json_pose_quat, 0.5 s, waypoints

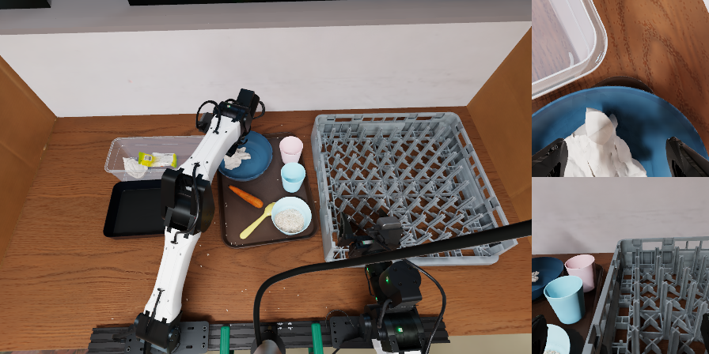R 243 -232 200, 99 9 -8, 9 -99 -7, 91. L 554 125 107, 41 34 -84, 87 -42 26, 59. Camera -13 2 849, 50 -1 -87, -3 -100 -1
{"right": {"position": [0.243, -0.232, 0.200], "rotation": [0.055, -0.734, -0.009, -0.677], "gripper": 0.091}, "left": {"position": [0.554, 0.125, 0.107], "rotation": [0.027, -0.794, -0.539, -0.278], "gripper": 0.059}}

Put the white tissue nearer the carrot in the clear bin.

{"right": {"rotation": [0.056, -0.734, -0.008, -0.677]}, "left": {"position": [0.562, 0.132, 0.052], "rotation": [0.022, -0.784, -0.551, -0.285]}}
